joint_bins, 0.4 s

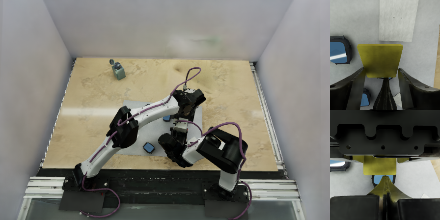R joints 60 104 30 38 68 32, 287 -107 38, 95 -20 -25, -19 -98 6, 0. L joints -54 141 129 -61 -17 -41, 326 -107 56, 39 -7 -92, -18 -98 0, 53. Camera -156 -34 966, 50 1 -86, 6 -100 2

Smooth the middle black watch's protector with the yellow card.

128 128 129 124 128 130 0 128 130 130 126 128 127 37
